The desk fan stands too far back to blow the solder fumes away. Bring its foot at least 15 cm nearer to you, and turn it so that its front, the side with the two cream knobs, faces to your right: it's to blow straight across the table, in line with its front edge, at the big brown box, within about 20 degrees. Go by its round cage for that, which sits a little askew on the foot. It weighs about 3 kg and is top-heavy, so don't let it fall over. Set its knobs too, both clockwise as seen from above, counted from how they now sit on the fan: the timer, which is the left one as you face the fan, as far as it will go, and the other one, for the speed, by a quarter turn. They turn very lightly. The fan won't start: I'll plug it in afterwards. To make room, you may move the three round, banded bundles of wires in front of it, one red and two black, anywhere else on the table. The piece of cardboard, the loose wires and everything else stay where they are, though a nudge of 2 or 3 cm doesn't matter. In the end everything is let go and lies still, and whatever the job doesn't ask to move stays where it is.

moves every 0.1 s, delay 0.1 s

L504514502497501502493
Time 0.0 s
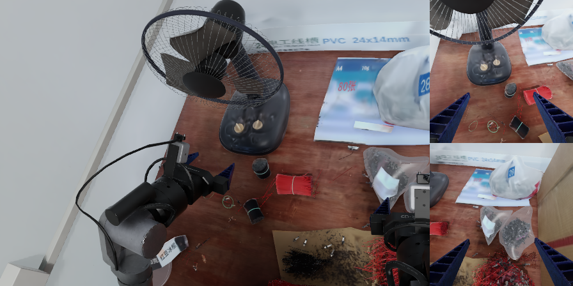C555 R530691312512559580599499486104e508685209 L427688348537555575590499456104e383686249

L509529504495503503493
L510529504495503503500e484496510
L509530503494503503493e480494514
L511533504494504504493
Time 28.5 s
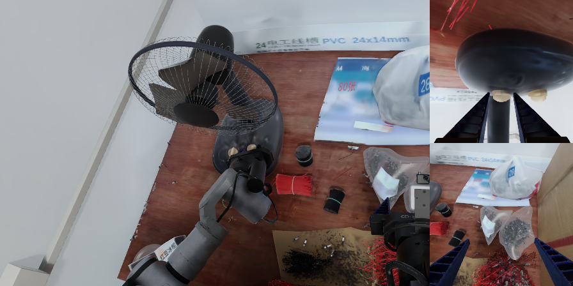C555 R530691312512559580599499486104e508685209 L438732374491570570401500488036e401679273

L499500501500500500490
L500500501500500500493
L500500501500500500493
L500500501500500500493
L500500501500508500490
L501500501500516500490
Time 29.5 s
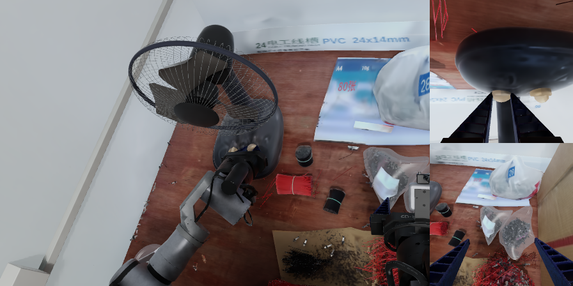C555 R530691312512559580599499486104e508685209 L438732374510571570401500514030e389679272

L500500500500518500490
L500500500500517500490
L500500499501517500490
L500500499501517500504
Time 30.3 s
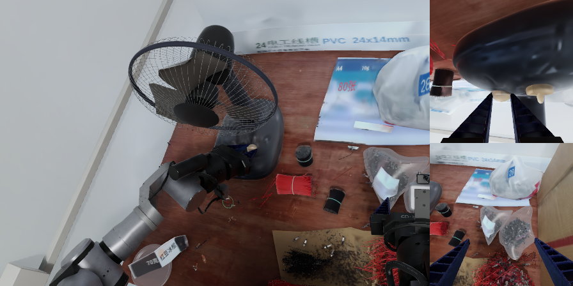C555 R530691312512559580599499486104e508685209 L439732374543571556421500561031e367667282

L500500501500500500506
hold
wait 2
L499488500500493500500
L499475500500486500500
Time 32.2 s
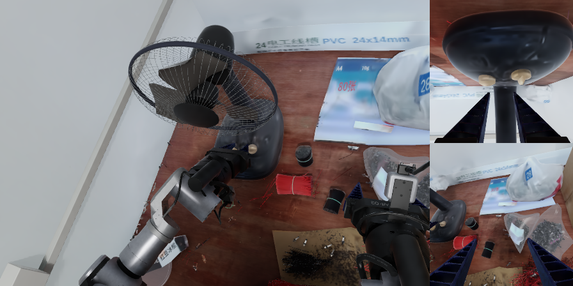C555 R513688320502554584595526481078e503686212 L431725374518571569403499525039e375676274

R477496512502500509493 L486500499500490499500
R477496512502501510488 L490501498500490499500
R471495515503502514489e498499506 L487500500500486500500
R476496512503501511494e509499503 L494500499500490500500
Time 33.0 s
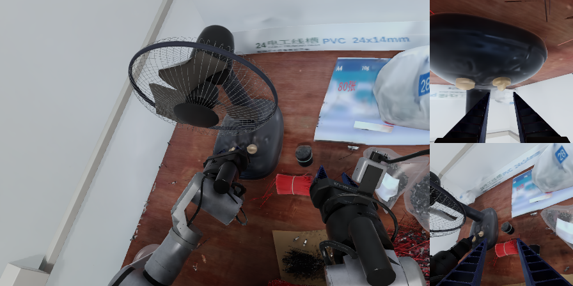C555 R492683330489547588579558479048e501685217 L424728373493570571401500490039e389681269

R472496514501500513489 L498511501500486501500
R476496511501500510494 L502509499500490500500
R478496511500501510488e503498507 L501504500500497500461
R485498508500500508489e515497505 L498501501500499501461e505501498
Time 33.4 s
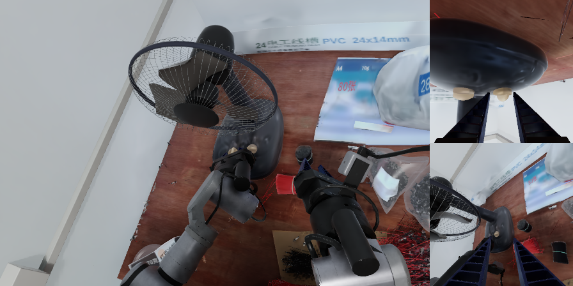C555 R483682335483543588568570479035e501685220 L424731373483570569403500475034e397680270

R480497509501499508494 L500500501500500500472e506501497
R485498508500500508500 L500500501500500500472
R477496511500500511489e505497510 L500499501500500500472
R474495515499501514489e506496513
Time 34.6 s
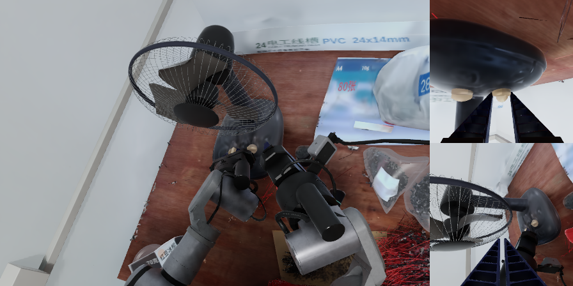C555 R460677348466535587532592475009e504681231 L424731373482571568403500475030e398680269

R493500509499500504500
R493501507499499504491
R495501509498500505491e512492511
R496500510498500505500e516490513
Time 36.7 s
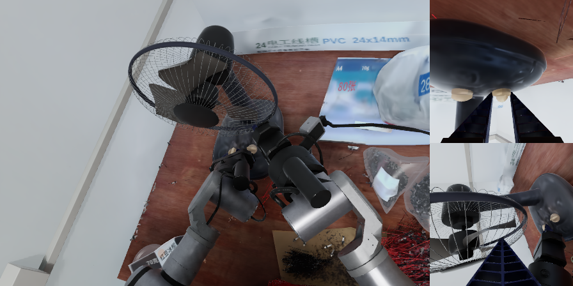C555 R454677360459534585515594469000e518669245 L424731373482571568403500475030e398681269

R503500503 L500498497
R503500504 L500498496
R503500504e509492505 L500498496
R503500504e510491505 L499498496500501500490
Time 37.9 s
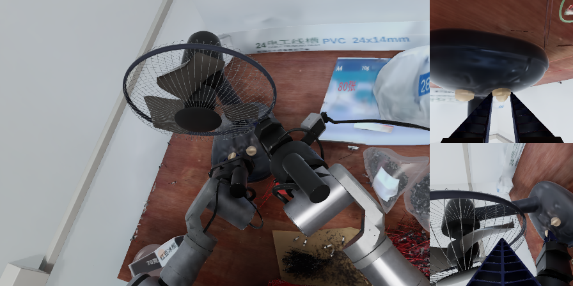C555 R455678362459535584515594469000e521665248 L423731369484571569403500477030e396682265

R502497504 L499498495
R501497504 L499498495
R501497504 L499499496501501500490
R501497504501499500500 L499499496
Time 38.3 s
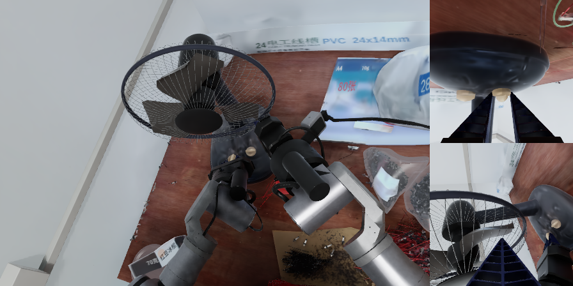C555 R456678363459535584516594469000e522664249 L423731367484571569403500477030e396683264

R500497504 L499499495
R501497504 L500499495
R501497504 L500499495
R500497504 L500499495499501501490
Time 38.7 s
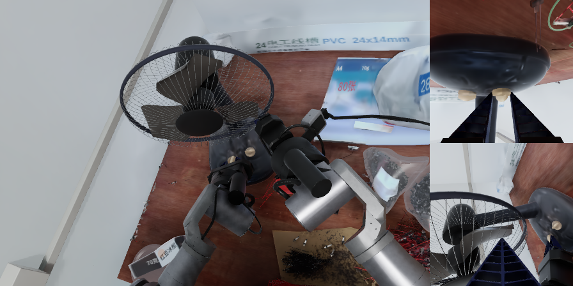C555 R456678364458535584516594469000e522663250 L423731366485570569402501478030e394684263

R500497504 L500499494
R499497504 L500499494
R499496504e503494504 L500499495
R499496503e503493504 L501498495
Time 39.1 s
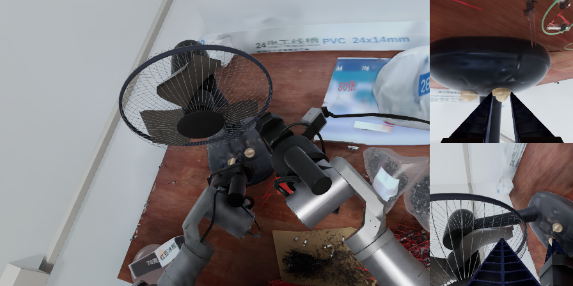C555 R456678365458535584516594469000e522663251 L423731364485571569402500479030e394684261

R499496503 L501498495
R499496504 L501499495501501500490
R499496504 L502498495
R498496503501499501500 L502498494
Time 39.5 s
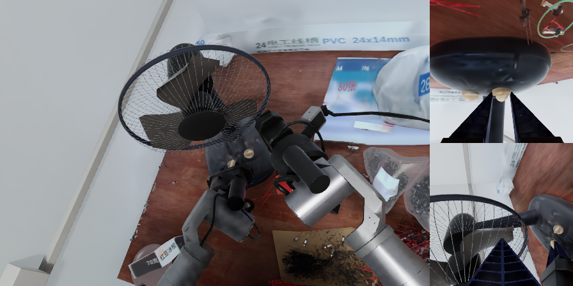C555 R456678366458535584516594469000e523661252 L423731363485571569402500480030e393684260

R497496503 L501499494
R498496504501499500500 L502499495
R498496504 L503498494500501500490
R498496503501498500500 L503498494
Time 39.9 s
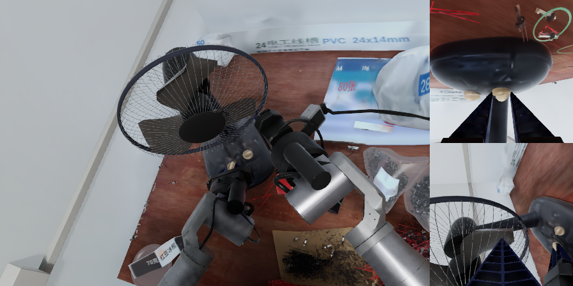C555 R455678367457535583516594469000e523660253 L423731361485570570402500480030e393685258

R498497503 L504499494
R498496503 L504499494
R497496503501498500500 L504499494500502500490
R496496503 L504499494
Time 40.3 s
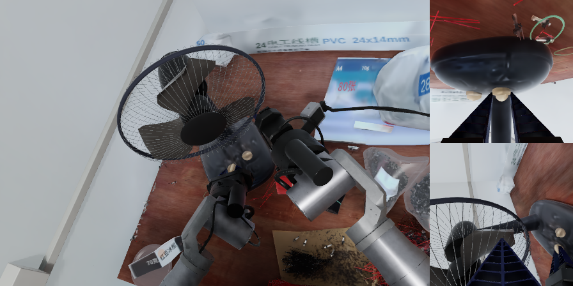C555 R455678368456535583517594469000e523659254 L423731359486570570402500480029e392685257

R496496503 L504499493
R495496503501498501500 L504499493
R495496502 L504499493
R496496502 L506499493
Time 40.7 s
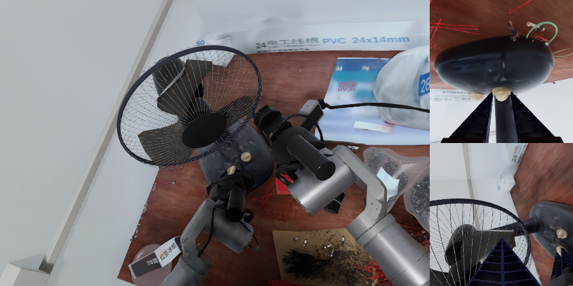C555 R454678369454535582517594469000e523657255 L423731357486570570402499481030e391686255

R495495503501498500500 L506499492
R494495503e501492506 L506499492
R494495503501498500500 L507498492
R494496502 L507499491
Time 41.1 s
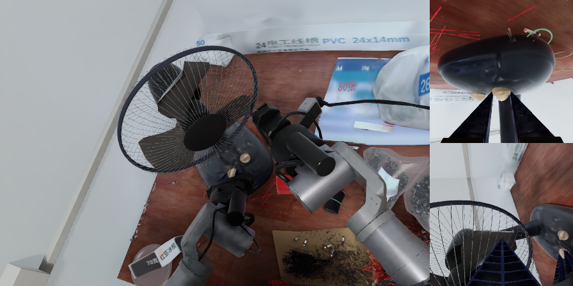C555 R453678370453535581518594470000e524655257 L423731355486570570402499481029e391686254

R493495502501497500500 L508499491
R492495502501497501500 L508499490
R492495502 L509499490
R491495501501497500500 L510499489e498500497
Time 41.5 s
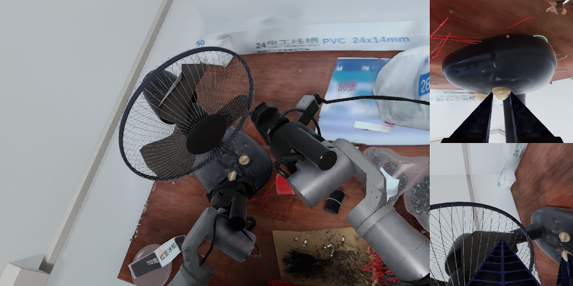C555 R452678370451535580518594470000e524653258 L424731353485570570402499481029e391686252

R489495501501496500500 L510499488e498500497
R488494501501497501500 L511500488
R500500500500500500500 L500500500500500500490
R500500500 L500500500
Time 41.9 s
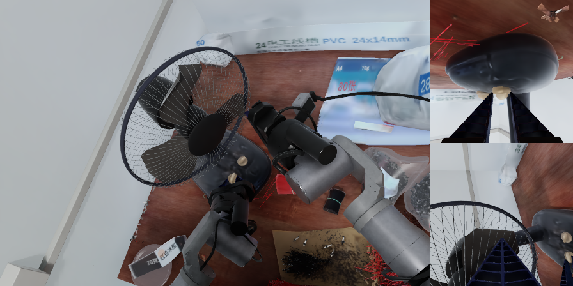C555 R450677371448535578519594471000e523651260 L424730351485569570402498480028e391686251

L500499500500500500473
L498502506500501500483
L500501504500501500492
L497502510500501500494
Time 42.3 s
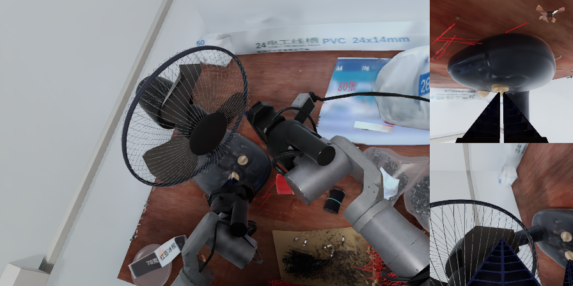C555 R450677371449535578519594471000e523651260 L424729350485569570402499480007e390686251

L497502508500500500495
L496502503500499501495
L496502501
L496501500
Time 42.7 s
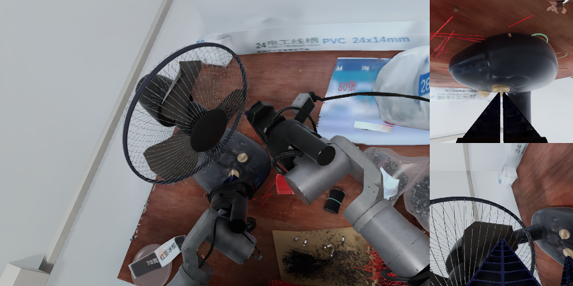C555 R450677371449535578519594471000e523651260 L424729353486569571402499481006e390686252

L496501500
R502500499 L496501500499499501519
R504500499 L496501500499499501519
R507500499 L498499500499498500531
R507500500 L502497499499497499520
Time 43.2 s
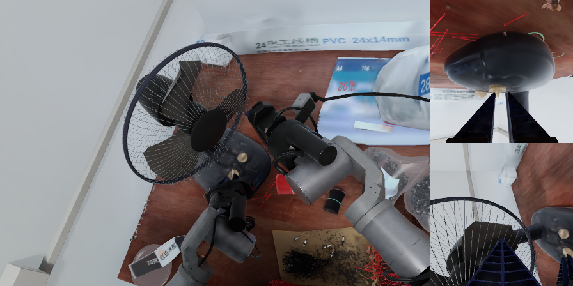C555 R451677370449535578519594471000e523651259 L423729353484569570402498479026e391686253

R504500500 L502498499499498499510
L502498500
hold
hold
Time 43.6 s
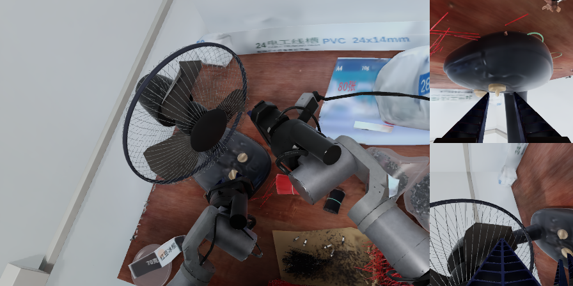C555 R452677370449535578519594471000e524651259 L423729353483570569403499477041e392686253

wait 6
L502500505500498499500
L504500510500497498500
L503505507
L500511503
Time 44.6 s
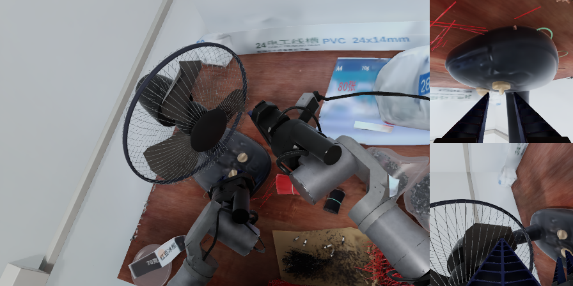C555 R452677370449535578519594471000e524651259 L424729355483570569403500475041e394686255

L499508500500500500481
L499503500500500500481
L499501500500500500490
L501501500500500500493
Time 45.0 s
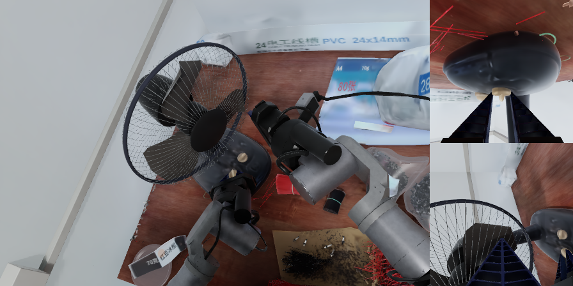C555 R452677370449535578519594471000e524651259 L424731355482570569403500475030e393686255

L501501500500500500493
L501501500500500500493
L501501500500507500490
L501501500500514500490
L501500500500517500504
L501500500500517499500
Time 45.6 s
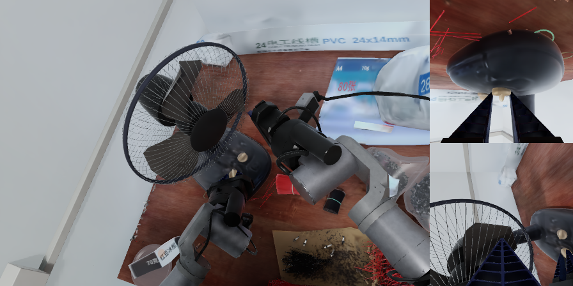C555 R452677370449535578519594471000e524651259 L424731355491571570401500487030e388686254

L501500500501517499490
L501501499501516500490
L501501499500516500504
L501501499500517500500
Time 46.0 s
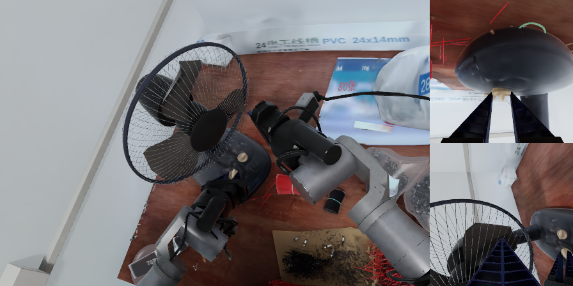C555 R452677370449535578519594471000e524651259 L424731355509571570401501511030e375683254

L500500499500510500514
L500501499500502500510
L500501499500500500506
hold
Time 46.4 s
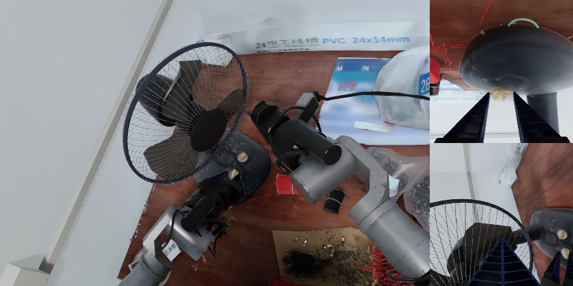C555 R452677370449535578519594471000e524651259 L425731355517570569403501523040e368681256

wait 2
L500501500500493500500
L499501500500486500500
L502500500500484500500
L500499501500484500500
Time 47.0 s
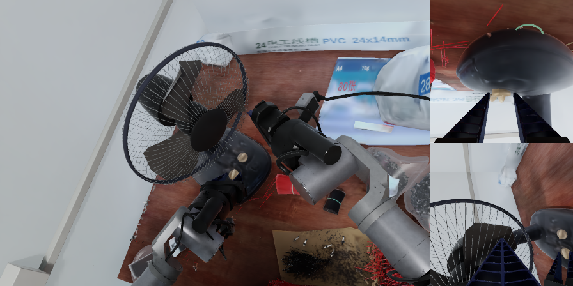C555 R452677370449535578519594471000e524651259 L424731355507570571400501510040e375683254

R500500502 L501499501500484500500
R500500504 L500500501500484500500
R500500505 L501500500500484500500
R499501505500500501500 L500500500500484500500
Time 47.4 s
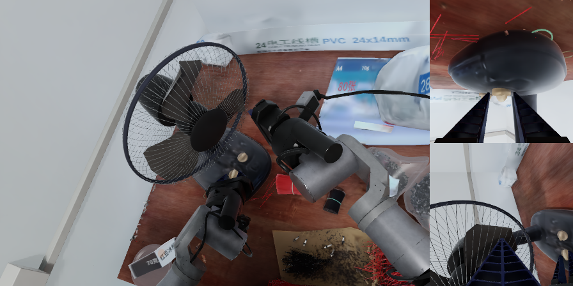C555 R452677371449535578520594471000e524650260 L424731355490570571401500486040e388686254

R499501503 L501500501500491499461
L500500501499498500461
L500500501500500500472
L500500501500500500472
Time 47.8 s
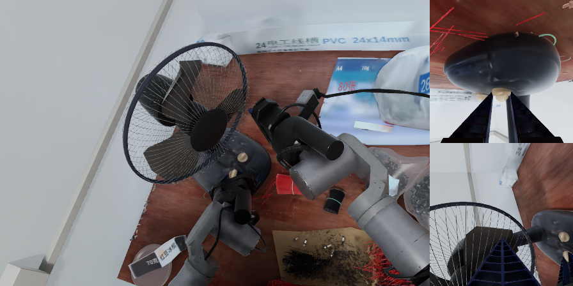C555 R452677372448534578519594471000e523650260 L424731355483570569403501475029e394686255

L500500501500500500472
R498500501 L500500500
R497500503 L500499500
R497500502 L501499499
R498500501 L501499498
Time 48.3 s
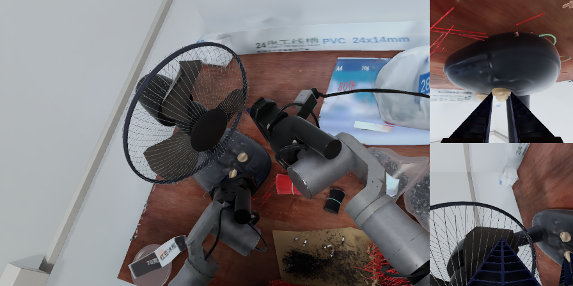C555 R451677373448535578519594471000e523650261 L424731355483571569403500475029e394686255

R497499500 L502498498
R497499500500499500500 L502498497
R496499500 L503498496
R496499501 L504498495500501500490
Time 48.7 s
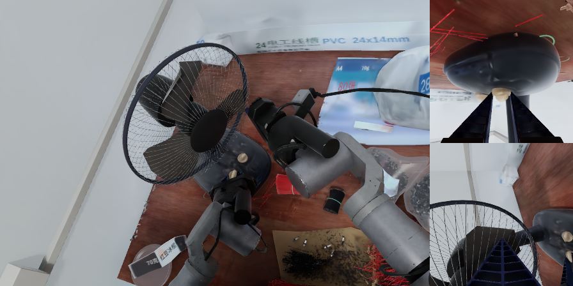C555 R450677373448534578519594471000e522649261 L424731355482571569403500475029e394686254

R495500501 L505498495
R493498500500499500500 L505498495500502499490
R492497499501498501500 L506498494
R492496499 L506498494501502499490
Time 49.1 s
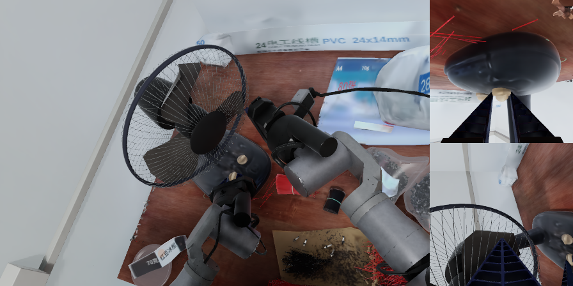C555 R450678373448535578520594471000e521649262 L424731353483571569403500476029e394686253

R491496499501498501500 L507498493
R490496498 L508498492500503499490
R490496498 L509498491500503499490
R488495497500498501500 L509498491
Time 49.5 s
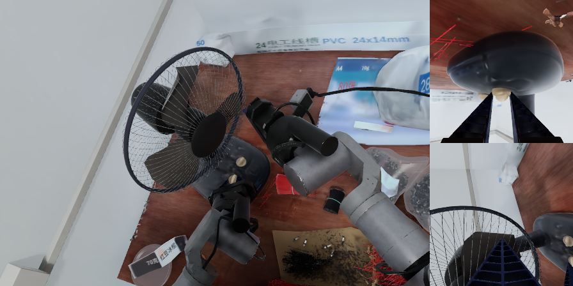C555 R449678373447535577520594471000e521649262 L424731351484570569403500477029e393686251

R487495496500497501500 L509498491
R487495496501497501500 L510498490
R487495496501497501500 L512498488
R487495495501497501500 L514498487e499501496
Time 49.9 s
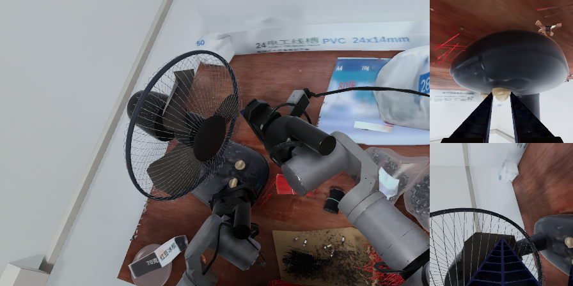C555 R447678372446535576521594471000e520649262 L424731348484570569403499478029e392687249

R500500500500500500500 L500500500500500500490
R500500500 L500500500
L500499500
R498499499 L498499504
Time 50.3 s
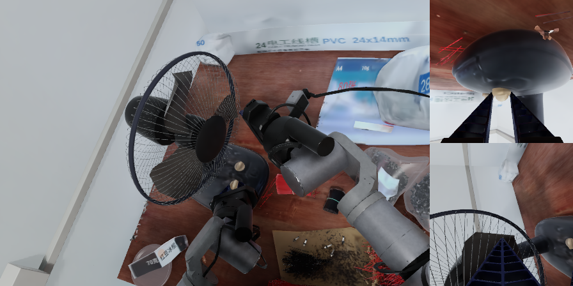C555 R446678372446535576521594472000e520649262 L425731347484570569403499478029e391687249

L498499504
L498499503
L498499502
L498499502
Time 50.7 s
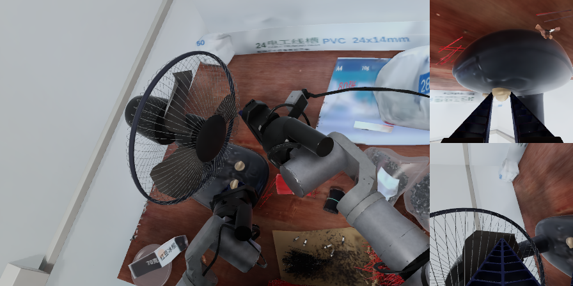C555 R446678372446535576521594472000e520649262 L425731347484571569403499478029e391687249

R499500499500499500500 L499499501
L500499501
R500500499 L501499500
R499499499 L502499499
R498499498 L503499497501501500490
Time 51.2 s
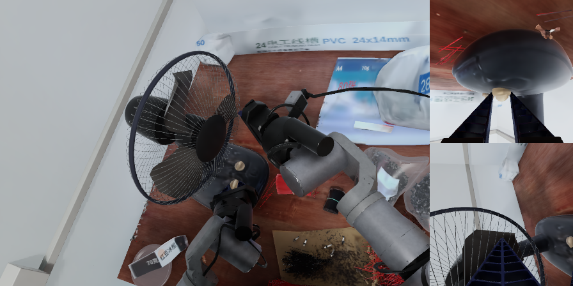C555 R446677372445535576521594472000e520649262 L425731347484570569403499477029e391687249

R498499497 L504498496
R497498497501499501500 L505498495500502499490
R496497497 L507498495
R495496497 L508498495
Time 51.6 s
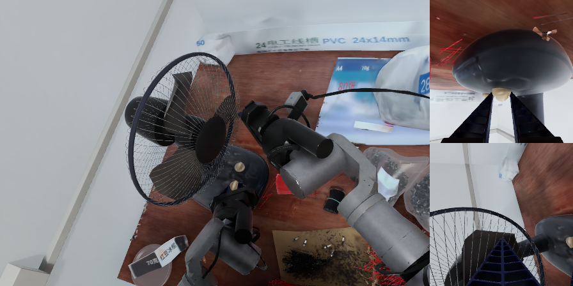C555 R446678371445535576521594472000e521649262 L425731346484570570402499478029e391687248

R494496496501498501500 L509498494500502499490
R494495496 L510498494500503499490
R493495496 L511498494500503499490
R493495496 L511498494500503499490
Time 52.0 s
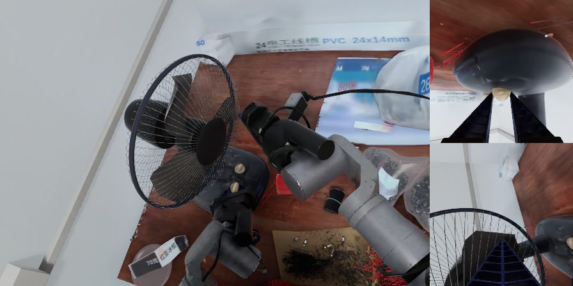C555 R446678370445535576521594472000e521650261 L425731345484570570402499479029e391687247

R492495496500498501500 L511498494500503499490
R492495497 L512498494500503498490
R491495497501497501500 L512498494500503498490
R491495497501497501500 L512498493
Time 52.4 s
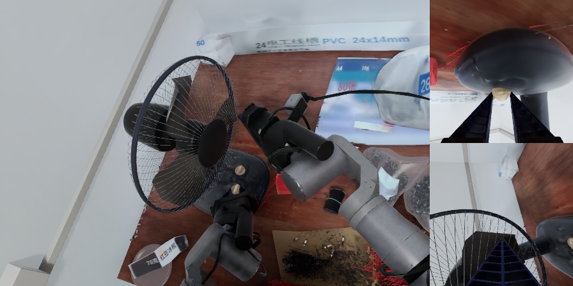C555 R445678370444535575521594472000e522650261 L426731343485570570402498481029e390687246

R491495497 L513498493
R491495497 L513498493
R491495497 L513498493
R490495496 L512498494
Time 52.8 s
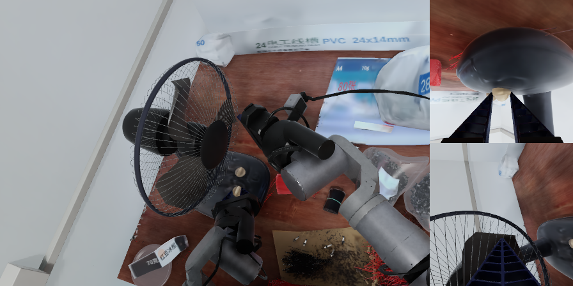C555 R445678369444535575521594472000e522649261 L427731342486570570402498482029e390687245

R490495496 L512498494
R499496496 L506500497500501498506
R508496495 L501501500
R515491495 L501501500502508498500
